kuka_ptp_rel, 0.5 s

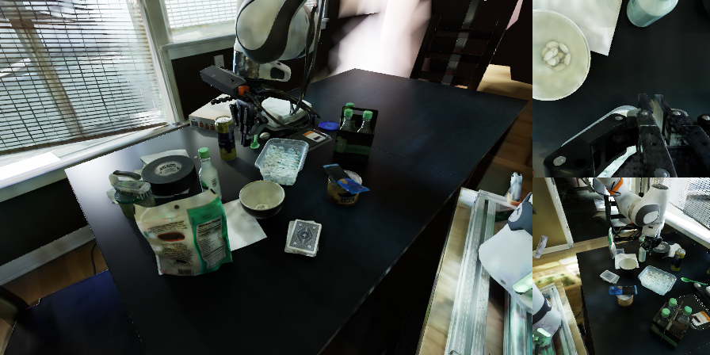R joints -11 22 15 -119 3 146 103, 618 57 155, 11 13 -99, 98 -21 8, 10. Camera 192 502 480, 51 -63 -59, -79 -61 -4

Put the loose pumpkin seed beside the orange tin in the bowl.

PTP_REL {A1 1.89, A2 -3.41, A3 2.50, A4 -6.68, A5 -3.76, A6 0.89, A7 -1.68}
GRIP(0.0)
